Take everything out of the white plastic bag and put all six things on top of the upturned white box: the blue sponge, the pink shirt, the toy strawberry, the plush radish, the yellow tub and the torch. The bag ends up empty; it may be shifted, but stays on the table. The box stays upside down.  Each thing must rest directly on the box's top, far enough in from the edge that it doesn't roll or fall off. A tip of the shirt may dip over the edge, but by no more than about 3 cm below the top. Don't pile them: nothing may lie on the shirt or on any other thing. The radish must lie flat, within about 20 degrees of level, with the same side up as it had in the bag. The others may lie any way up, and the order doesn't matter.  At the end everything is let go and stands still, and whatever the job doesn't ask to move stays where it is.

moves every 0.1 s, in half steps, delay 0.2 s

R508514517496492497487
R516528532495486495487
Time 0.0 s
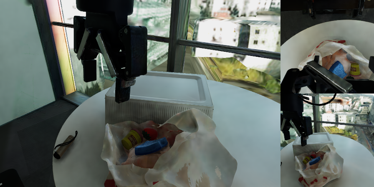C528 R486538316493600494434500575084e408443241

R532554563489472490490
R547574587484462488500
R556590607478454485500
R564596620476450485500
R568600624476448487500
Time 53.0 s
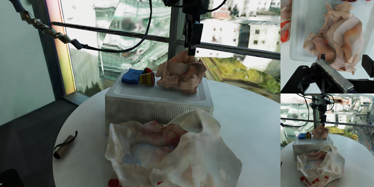C528 R541542403503600509503491600065e462465303

R364498399492456501500
R359508396496454499500
R354520401496452499500
R353530407498452498500
R356542420499450496487
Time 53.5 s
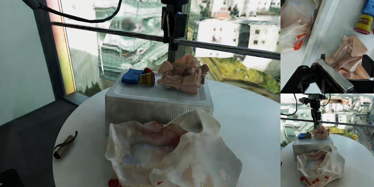C528 R519539390499600506479494598065e450451291

R358550430499450496487
R362560443499450496489
R369564454499452496500
R374568463501452496500
R377570469501454496500
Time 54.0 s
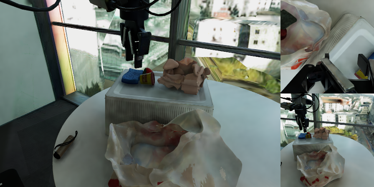C528 R489551378498600503448496586052e437443278

R377570473501454496500
R378568477501454496500
R378566479501454496500
R380566479500454498500
R383570482500452498500
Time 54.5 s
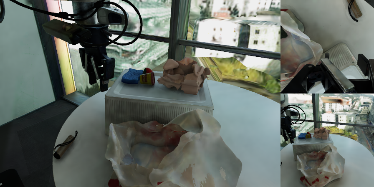C528 R463567372498600501427498568052e431441274

R389576485500452498500
R406582491502454498500
R422590497500456498500
R445600505500460500500
R458606512500462500500
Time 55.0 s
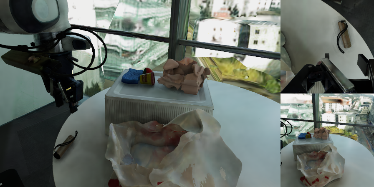C528 R443582366500600501411500545052e429442278

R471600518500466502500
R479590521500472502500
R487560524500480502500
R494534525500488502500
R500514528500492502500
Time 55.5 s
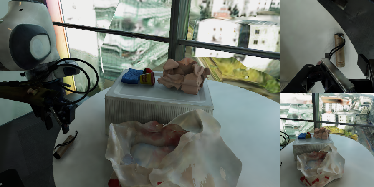C528 R437598364500600500405500530052e432445287

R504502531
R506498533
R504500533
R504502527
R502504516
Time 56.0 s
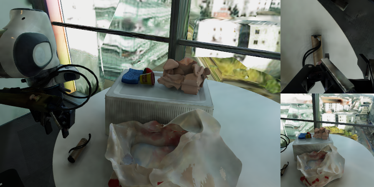C528 R437598367500600501404499527052e434447290

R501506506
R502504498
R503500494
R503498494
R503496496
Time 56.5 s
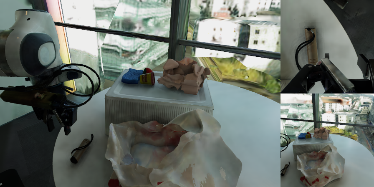C528 R437600369499600500404499527052e435448292

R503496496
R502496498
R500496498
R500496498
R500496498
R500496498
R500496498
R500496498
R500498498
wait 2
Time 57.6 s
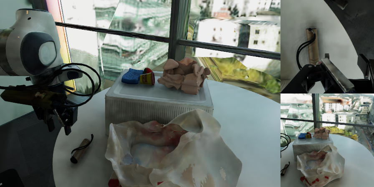C528 R438599368499600500404499527052e435447292

hold
R519508491500498500500
R541514483500496500500
R568524475500492500500
R585534471502490500500
R576550478502490500500
R556566488504492501500
R527576498504496501500
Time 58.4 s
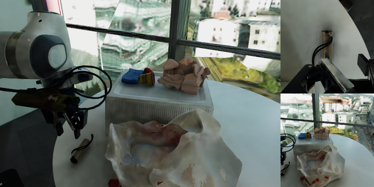C528 R449601364500600498403501523052e438448292

R505580505
R497574510
R494568515
R493550519
R495536522
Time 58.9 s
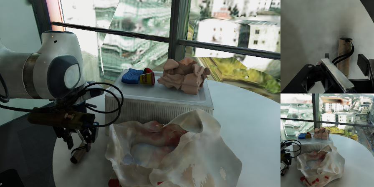C528 R453613361500600498402501520052e443453298

R497524522504502501460
R499518522506502501460
R499516520506504501460
R498516518504504501469
R498516514502504500478
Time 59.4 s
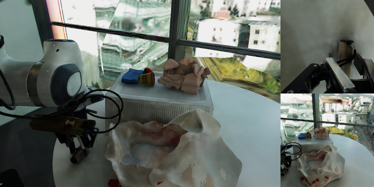C528 R453615362500600499402500520030e444455301

R497516510502502500483
R497516506502500502483
R496516501500500502483
R496498499
R496478499
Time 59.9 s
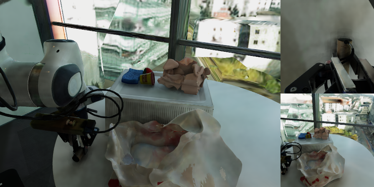C528 R453615363500600500402500521025e443454301

R496440499
R498400498
R503362494
R506336489
R508326483
R507326479
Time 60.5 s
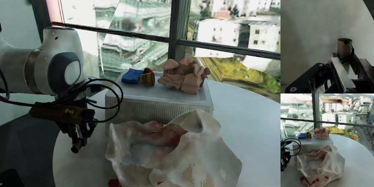C528 R453603367499600501402499522025e440450293

R506336475
R504346474
R499372476
R497396477
R495434479
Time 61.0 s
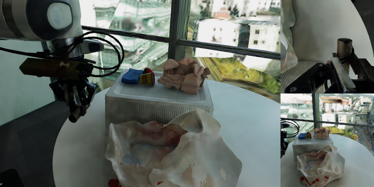C528 R456574367501600501402501522025e430442275

R493462479
R493480481497496504490
R491488481497498506490
R491488481497498506490
R493488481497498504490
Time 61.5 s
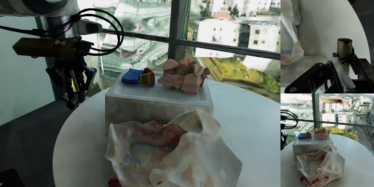C528 R456569367501600501402501522025e426440269

R494488485
R495488489
R495492491
R497498494
R499502494
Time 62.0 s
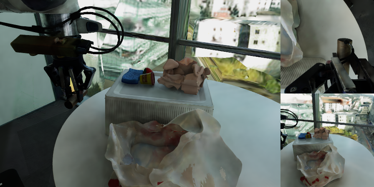C528 R455567365500600500402500521025e425440268

R501504496
R502504498
hold
hold
R501500504
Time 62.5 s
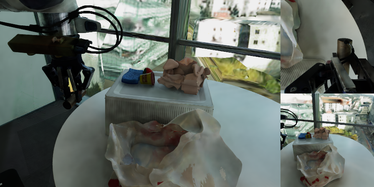C528 R455567364500600500402500521025e425440267

R501500504
R501500504
R501500504
R501500504
R501500504
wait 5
R517498510
R534494519
R570488536
R598486552
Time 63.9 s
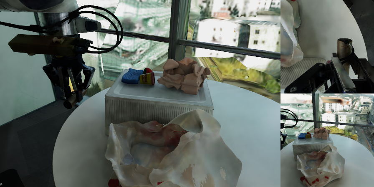C528 R456567365500600501402500521025e426440268

R620488565
R630492570494498503490
R631498572492498503490
R633502575492498503490
R633506575492498503490
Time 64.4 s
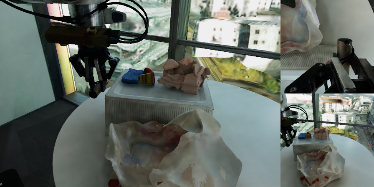C528 R478562376501600504402500522025e434443276

R633508575492498503490
R627514572490498503490
R621520571490498501490
R604538563492498501490
R590554553492500501490
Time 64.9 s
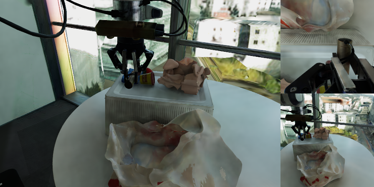C528 R500563388500600504402499521025e447449289

R566564537492500501490
R547564527492498501490
R530556518492498501490
R520548513494498499490
R517532508496498499517
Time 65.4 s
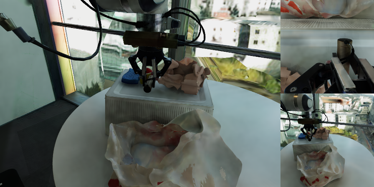C528 R509572393499600502402498522025e455456297

R515520506496498497517
R513512506496500497517
R513508506496500497510
R512510504
R512510504
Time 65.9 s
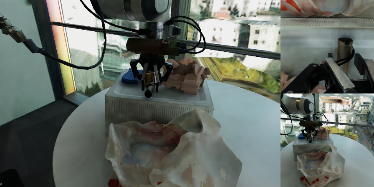C528 R510575394498600502402498521042e457459299

R508510501
R506508501
R502504500
hold
R496496497
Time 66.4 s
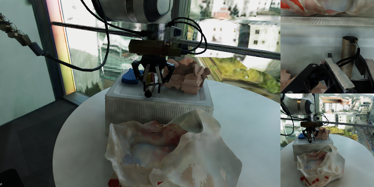C528 R512577394499600501402499520042e458460300

R494496497
R496496497
R496498497
R499498496
R499498496
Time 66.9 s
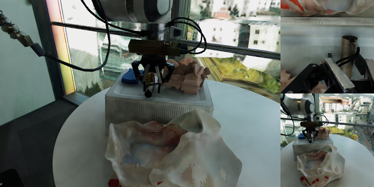C528 R511576394499600500402499521042e458460301

hold
hold
hold
hold
hold
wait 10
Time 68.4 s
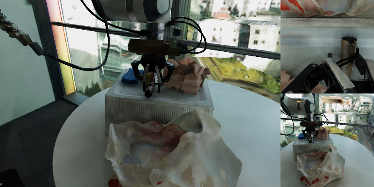C528 R511576394499600499402499521042e457459300

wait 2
R502478502
R502456502
R503428480499506496500
R502408456495514493500
R504432414490530486540
R503466375484542482540
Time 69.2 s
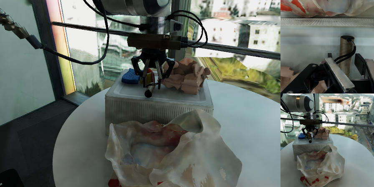C528 R512569392501600499403501523042e455456297

R500508353481550479540
R495536346481552477531
R496554352483554475522
R497564362483556474513
R498574370485556474500
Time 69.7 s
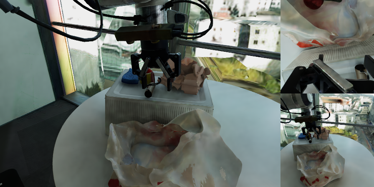C528 R514569364512598482418520553083e448449288

R500578379486558472500
R506582398487552474500
R510582415489548476500
R512578443491538481500
R515574466492532485500
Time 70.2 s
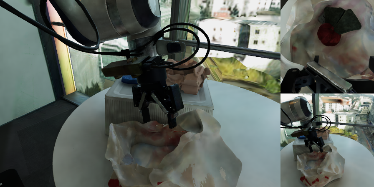C528 R514581342519592467442538572085e447448287

R514554490497520490500
R513536506499510494500
R512520514
R514510516
R514508518
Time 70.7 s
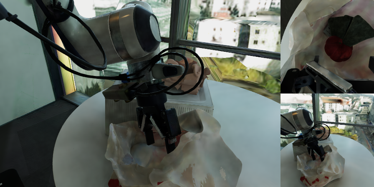C528 R514590335519590460455544578085e450450290

R514508518
R512508516
R511508512
R507506507
R504504503
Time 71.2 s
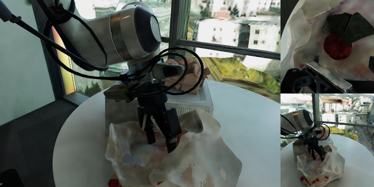C528 R515590337520590461455544578085e450451291

hold
hold
hold
hold
hold
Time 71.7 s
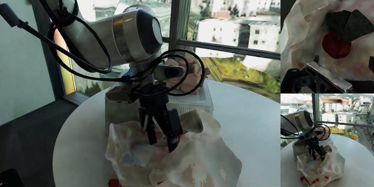C528 R516591338520590461455544578085e451452292

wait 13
R501518490
R507534481
R512560471
R519582464
R521594463
R523596463
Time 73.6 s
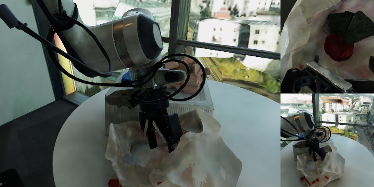C528 R516595334520590461455544578085e452453293

R522584473
R519568480
R516556486
R515550490
R515538494
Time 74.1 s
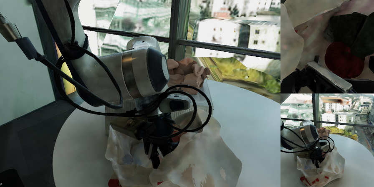C528 R519608328520590461455544578085e457457297

R514530498
R512522502502500500460
R512518504502500500460
R512516504502502500463
R512516502502502500473
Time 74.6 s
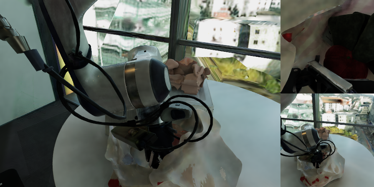C528 R519611327520590461455544578071e459459298

R510516501500502500476
R510518501500500500476
R503496510500500500476
R495474522
R487434539
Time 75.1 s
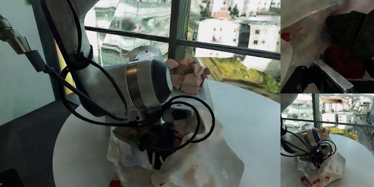C528 R520611326520590461455544578069e459458298

R475394553
R466358560
R457334561
R458326555
R459326547497498506490
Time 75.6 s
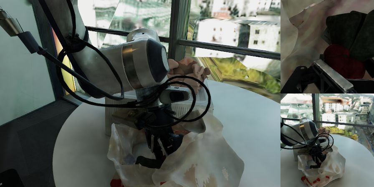C528 R519598336522590462457544579069e454454294

R464332540497498506490
R469336534497498508490
R472364526497498508490
R473388521497498508490
R474430513497498508490
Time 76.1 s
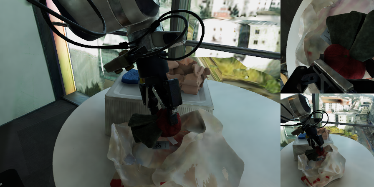C528 R516566345523590462457544579069e444447285

R475462505497498510490
R476482501497498510490
R478488499497498510490
R478488501497498510490
R478488501497500510490
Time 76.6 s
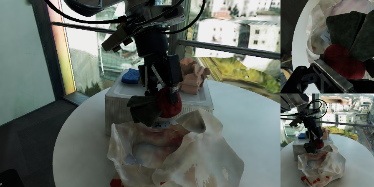C528 R516561346523590462457544579069e442445282

R482488502499500506490
R488490502
R494492501
R496496499
hold
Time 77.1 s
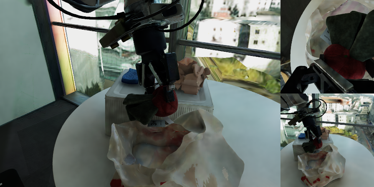C528 R513560346520590461456543578069e442445282

hold
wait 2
R493498519500494500490
R485496538500490500490
R471492577500480500490
R463490608500474500490
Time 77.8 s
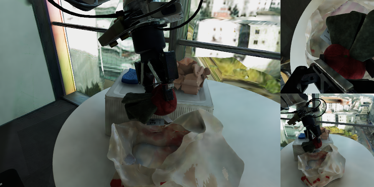C528 R512559348521590462454543578069e441445283

R458492631498470500490
R458498642498468500490
R464506646496468499490
R468510647496466499490
R474516648496466499490
